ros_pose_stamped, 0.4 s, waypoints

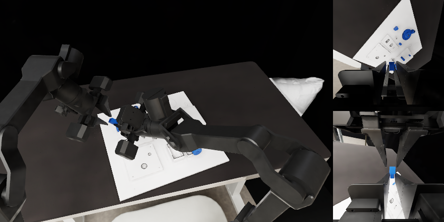R 355 30 178, 60 70 -38, 79 -49 36, 9. L 368 60 193, 12 -45 -89, 79 -50 36, 23. Camera -122 -4 708, 67 -16 -72, -23 -97 0
right_pose: {position: {x: 0.3554, y: 0.0300, z: 0.1784}, orientation: {x: -0.671, y: -0.491, z: -0.541, w: 0.126}}
right_gripper: {position: 0.0087}
left_pose: {position: {x: 0.3678, y: 0.0603, z: 0.1927}, orientation: {x: 0.865, y: 0.442, z: -0.051, w: 0.233}}
left_gripper: {position: 0.0230}

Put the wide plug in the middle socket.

right_pose: {position: {x: 0.3552, y: 0.0304, z: 0.1790}, orientation: {x: -0.670, y: -0.492, z: -0.541, w: 0.126}}
right_gripper: {position: 0.0024}
left_pose: {position: {x: 0.3681, y: 0.0584, z: 0.1885}, orientation: {x: 0.864, y: 0.444, z: -0.052, w: 0.233}}
left_gripper: {position: 0.0028}
